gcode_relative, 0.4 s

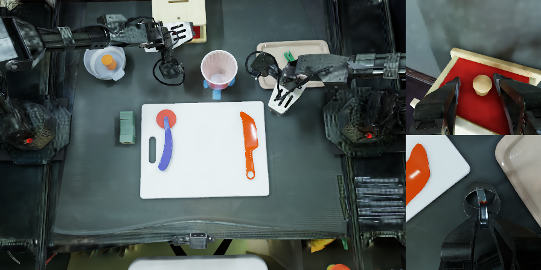R 56 -246 67, -1 0 -100, 81 -58 -1, 10. L 263 33 58, 37 -40 -84, -4 90 -44, 43. Camera -223 -18 982, 20 0 -98, -2 -100 0

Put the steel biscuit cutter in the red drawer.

T1 G91 G1 X-0.2 Y-0.8 Z18.7 A0.2 B-0.4 C-1.2 S0.0
T2 G91 G1 X0.4 Y1.9 Z-0.4 A-0.2 B0.1 C0.4 S0.0
